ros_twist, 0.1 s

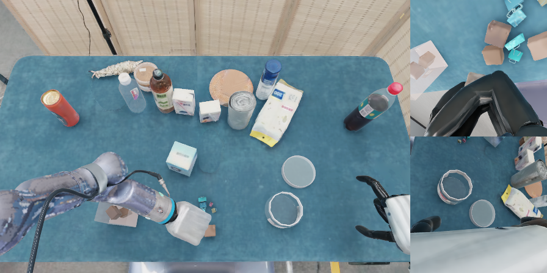R 329 -351 227, 33 56 -75, 88 10 46, 102, tips -16 72 136, -21 160 137, -27 79 86, -39 82 70, -56 79 65. L 271 61 90, -9 42 -90, -44 -83 -34, 30, tips 8 97 112, 27 125 138, 30 80 88, 41 83 68, 58 79 64. Camera 235 -11 846, 36 2 -93, 4 -100 0

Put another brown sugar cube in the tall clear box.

right_twist: {linear: {x: 0.000, y: 0.000, z: 0.000}, angular: {x: 0.00, y: 0.00, z: 0.00}}
right_gripper: {position: 0.102}
right_thumb: {thumb_x: 0.000, thumb_y: 0.000, thumb_z: 0.000}
right_index: {index_x: 0.000, index_y: 0.000, index_z: 0.000}
right_middle: {middle_x: 0.000, middle_y: 0.000, middle_z: 0.000}
right_ring: {ring_x: 0.000, ring_y: 0.000, ring_z: 0.000}
right_little: {little_x: 0.000, little_y: 0.000, little_z: 0.000}
left_twist: {linear: {x: 0.015, y: 0.074, z: 0.065}, angular: {x: -0.34, y: 0.11, z: 0.59}}
left_gripper: {position: 0.000}
left_thumb: {thumb_x: 0.000, thumb_y: 0.000, thumb_z: 0.000}
left_index: {index_x: 0.000, index_y: 0.000, index_z: 0.000}
left_middle: {middle_x: 0.000, middle_y: 0.000, middle_z: 0.000}
left_ring: {ring_x: 0.000, ring_y: 0.000, ring_z: 0.000}
left_little: {little_x: 0.000, little_y: 0.000, little_z: 0.000}
